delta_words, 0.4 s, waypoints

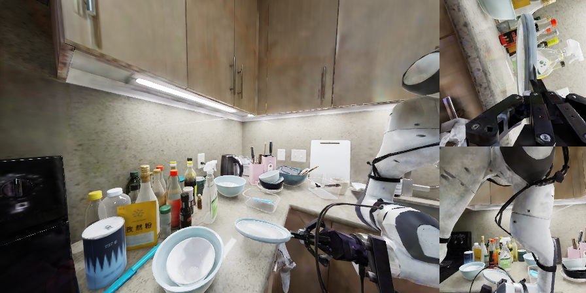R 250 327 390, -94 0 33, 12 -94 33, 3. Camera 391, 0 7 100, 100 0 0

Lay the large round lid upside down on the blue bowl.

R left 3 up 72 near 3 tipnear 41 ccw 1 tipleft 14 close 3
